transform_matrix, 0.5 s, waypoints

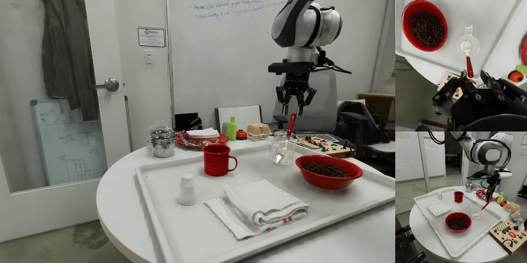R 643 -162 176, 3 1 -100, 97 26 4, 40. Camera 128 500 311, 85 -46 -25, -47 -88 -1
matrix: -0.256 0.966 0.035 0.643 0.967 0.255 0.009 -0.162 0.000 0.036 -0.999 0.176; gripper: 0.040

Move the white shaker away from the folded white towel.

matrix: -0.489 0.872 0.004 0.624 0.872 0.489 0.006 -0.082 0.003 0.007 -1.000 0.199; gripper: 0.044
